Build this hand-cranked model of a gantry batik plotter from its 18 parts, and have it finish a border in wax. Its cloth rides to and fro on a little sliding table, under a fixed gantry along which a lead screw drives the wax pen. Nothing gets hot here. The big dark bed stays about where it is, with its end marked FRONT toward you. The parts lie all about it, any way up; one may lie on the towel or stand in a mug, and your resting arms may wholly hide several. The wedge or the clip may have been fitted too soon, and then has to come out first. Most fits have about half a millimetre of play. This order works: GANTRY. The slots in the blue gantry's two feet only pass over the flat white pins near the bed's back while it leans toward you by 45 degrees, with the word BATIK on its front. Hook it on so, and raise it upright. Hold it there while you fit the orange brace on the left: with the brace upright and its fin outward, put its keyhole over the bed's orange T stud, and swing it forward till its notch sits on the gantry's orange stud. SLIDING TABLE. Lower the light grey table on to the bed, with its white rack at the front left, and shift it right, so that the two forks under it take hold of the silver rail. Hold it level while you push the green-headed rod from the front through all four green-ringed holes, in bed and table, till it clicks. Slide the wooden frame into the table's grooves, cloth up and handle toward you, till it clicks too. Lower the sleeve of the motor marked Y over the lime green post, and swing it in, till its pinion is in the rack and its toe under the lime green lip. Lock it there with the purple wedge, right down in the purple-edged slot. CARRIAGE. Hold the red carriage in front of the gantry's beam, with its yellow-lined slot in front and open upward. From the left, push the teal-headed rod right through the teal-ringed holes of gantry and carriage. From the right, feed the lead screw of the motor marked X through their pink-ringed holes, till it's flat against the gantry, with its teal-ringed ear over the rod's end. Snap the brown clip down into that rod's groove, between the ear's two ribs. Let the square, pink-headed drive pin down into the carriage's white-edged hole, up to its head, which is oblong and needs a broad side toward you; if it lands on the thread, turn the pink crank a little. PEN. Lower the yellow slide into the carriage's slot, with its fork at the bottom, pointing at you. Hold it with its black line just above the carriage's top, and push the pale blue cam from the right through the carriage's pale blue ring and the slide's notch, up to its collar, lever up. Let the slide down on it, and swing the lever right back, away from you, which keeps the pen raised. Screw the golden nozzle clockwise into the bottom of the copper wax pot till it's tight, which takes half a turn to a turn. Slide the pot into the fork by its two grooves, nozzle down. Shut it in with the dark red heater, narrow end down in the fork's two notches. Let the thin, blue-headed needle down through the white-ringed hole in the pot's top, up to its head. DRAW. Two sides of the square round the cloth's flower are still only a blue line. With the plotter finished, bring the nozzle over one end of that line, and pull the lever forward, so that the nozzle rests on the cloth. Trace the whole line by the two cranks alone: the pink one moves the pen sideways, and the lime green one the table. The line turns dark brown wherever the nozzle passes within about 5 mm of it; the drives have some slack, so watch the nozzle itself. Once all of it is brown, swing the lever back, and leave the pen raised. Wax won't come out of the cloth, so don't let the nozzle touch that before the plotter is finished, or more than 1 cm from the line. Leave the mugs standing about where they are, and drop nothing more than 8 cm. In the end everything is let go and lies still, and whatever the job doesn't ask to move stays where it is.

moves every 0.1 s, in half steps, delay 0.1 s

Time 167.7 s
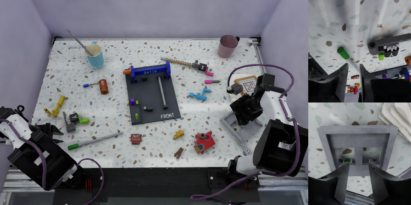C561 R594723352487597519582499558042 L403721328515598515486488598022

L497512462476464481500
L513514471481476483500
L526514476485486485500
L535518480487492485500
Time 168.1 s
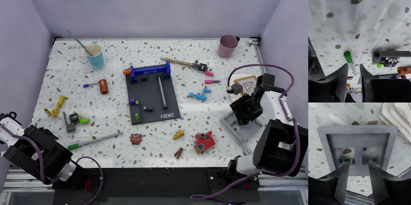C561 R594723352488597519582499558042 L400723326516598512475492597022

L539522480487494484500
L545526478487494484500
L543526477487494484500
L539522480489496486500
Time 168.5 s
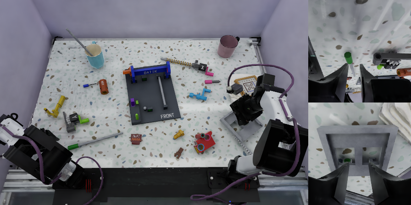C561 R594723352488597519582499558042 L402725325517598511472494596022

L534516482489496486500
L533510484490498487500
L533510484490498487500
L534510482490500487500
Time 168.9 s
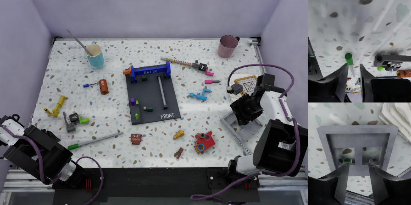C561 R594723352488597519582499558042 L402725325517598511471494596022

L534510482490500487500
L531506485490500487500
L523502488493500491500
L515500491494500493500
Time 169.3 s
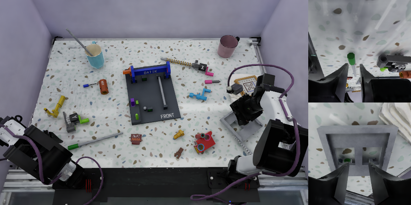C561 R594723352488597519582499558042 L405726324520598508471498596022

L509500493496500494500
L506500496
hold
hold
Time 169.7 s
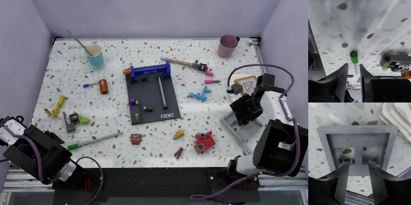C561 R594723352488597519582499558042 L406727323523597506471501596022

hold
hold
R508516506505498498500 L504516511504498502522
R512528512508498497500 L509528519506496502522
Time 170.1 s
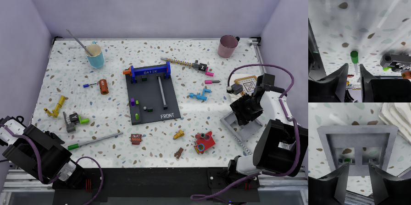C561 R594723352487597519582499558042 L406727323523597506471501596027

R514536513508498497500 L510534522507496503517
R517534512508498497500 L508530521507496503500
R515530511505498498500 L504522521507496503500
R511532505 L505520518507498503500
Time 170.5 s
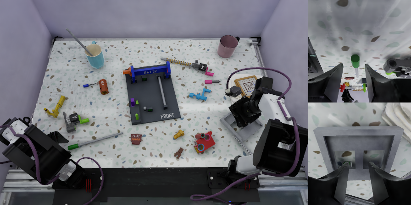C561 R594728352488597521581497559042 L410731323524597505471502596044

R510530502500500500500 L506516516506498502500
R509530500 L505516513506500501500
R509528500497500501500 L505514513506500501500
R509524500 L503510512506498501500
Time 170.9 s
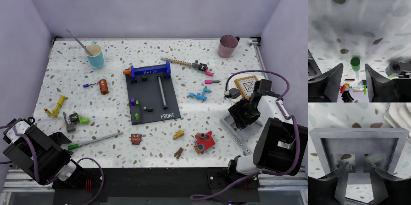C561 R594730351488597520580498559042 L412734324524597505471502596044

R504520500497502503500 L500508511506498502500
R501516498 L494504508503498503500
R503514499 L492504508505500504500
R503514499 L492502508
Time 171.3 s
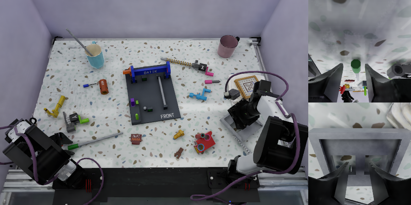C561 R594731351488597519580498560042 L412735324525597505471503596044

R504512502 L492502508
R502512501 L492502508
R502512501 L492502508
R502512501 L492502508
R502508501 L495502507
L496502505
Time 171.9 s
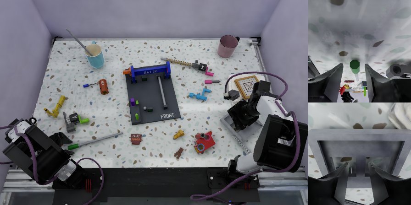C561 R594733351487597518580499559042 L412735324523597506471502596044

hold
hold
hold
hold
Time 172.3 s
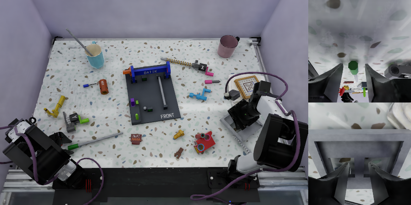C561 R594733351488597519581499559042 L411735324523597506471501596044

hold
R498498499499500502460 L502498501500500500460
R498498499499500502460 L502498501500500500460
R498498499500500500472 L502498501500500500468
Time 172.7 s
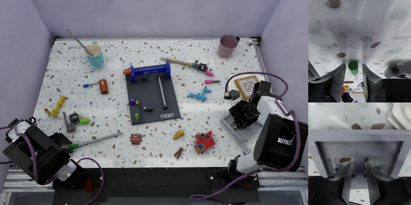C561 R594733351487597519581499559016 L411735324523597506471501596017

R499498497500500500485 L502498501500500500483
R499500497500500500485 L503498499500500500483
R499500497498500499485 L502498501500500500483
hold
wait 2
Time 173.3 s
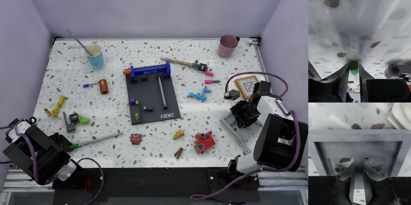C561 R594733351487597519581499559016 L411735325523597506472500596018

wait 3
L502470501
L502440505502500501490
L501426507
L517424525505512504490
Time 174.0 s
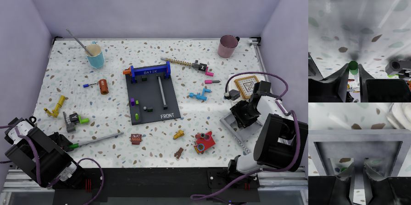C561 R594733351487597519581499559016 L411730325521598507472499596018

L542436534503524499490
L550454531500524496490
L552456536499528497490
L553456538499532502490
